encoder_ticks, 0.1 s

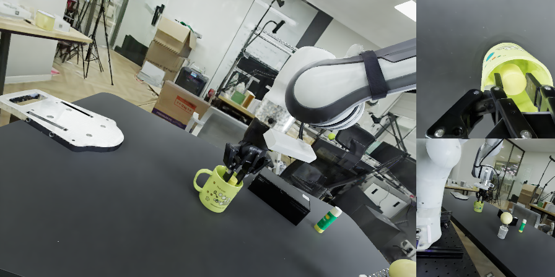R joints 11 37 28 -107 -24 138 19, 501 381 99, -1 -2 -100, -57 82 -1, 30. Camera 12 474 343, 93 3 -36, 21 -85 48
2177,2466,2363,827,1770,3617,2259,30

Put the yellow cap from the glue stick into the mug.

2189,2495,2353,845,1757,3638,2268,0
